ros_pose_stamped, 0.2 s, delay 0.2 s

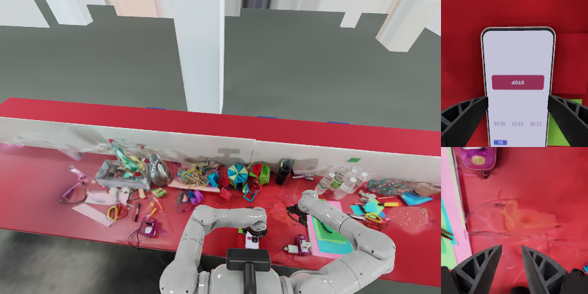R 435 -365 133, 17 -1 -98, 7 100 0, 26. L 328 -112 20, 0 0 -100, 8 100 0, 79. Camera -61 77 1279, 66 2 -75, 4 -100 1
right_pose: {position: {x: 0.4345, y: -0.3647, z: 0.1329}, orientation: {x: 0.036, y: 0.995, z: -0.003, w: 0.088}}
right_gripper: {position: 0.0259}
left_pose: {position: {x: 0.3276, y: -0.1117, z: 0.0204}, orientation: {x: -0.040, y: -0.999, z: 0.002, w: 0.000}}
left_gripper: {position: 0.0794}

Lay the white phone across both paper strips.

right_pose: {position: {x: 0.4344, y: -0.3646, z: 0.1328}, orientation: {x: 0.036, y: 0.995, z: -0.002, w: 0.088}}
right_gripper: {position: 0.0268}
left_pose: {position: {x: 0.3265, y: -0.1117, z: 0.0185}, orientation: {x: -0.041, y: -0.999, z: 0.001, w: 0.001}}
left_gripper: {position: 0.0697}
